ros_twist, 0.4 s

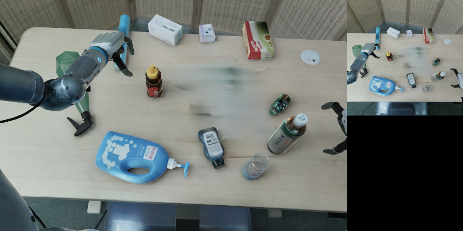R 339 -358 195, 26 62 -74, 93 6 37, 102, tips -50 64 131, -57 155 130, -60 81 85, -71 68 75, -75 71 47. L 518 187 200, 4 -51 -86, 100 8 0, 69, tips -10 79 130, 2 139 140, 8 93 80, 28 73 79, 50 83 86. Camera 13 23 848, 46 3 -89, 7 -100 0

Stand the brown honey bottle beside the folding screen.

right_twist: {linear: {x: 0.000, y: 0.000, z: 0.000}, angular: {x: 0.00, y: 0.00, z: 0.00}}
right_gripper: {position: 0.102}
right_thumb: {thumb_x: 0.000, thumb_y: 0.000, thumb_z: 0.000}
right_index: {index_x: 0.000, index_y: 0.000, index_z: 0.000}
right_middle: {middle_x: 0.000, middle_y: 0.000, middle_z: 0.000}
right_ring: {ring_x: 0.000, ring_y: 0.000, ring_z: 0.000}
right_little: {little_x: 0.000, little_y: 0.000, little_z: 0.000}
left_twist: {linear: {x: 0.031, y: -0.036, z: -0.012}, angular: {x: 0.02, y: 0.00, z: 0.03}}
left_gripper: {position: 0.069}
left_thumb: {thumb_x: 0.000, thumb_y: 0.000, thumb_z: 0.000}
left_index: {index_x: 0.000, index_y: 0.000, index_z: 0.000}
left_middle: {middle_x: 0.000, middle_y: 0.000, middle_z: 0.000}
left_ring: {ring_x: 0.000, ring_y: 0.000, ring_z: 0.000}
left_little: {little_x: 0.000, little_y: 0.000, little_z: 0.000}
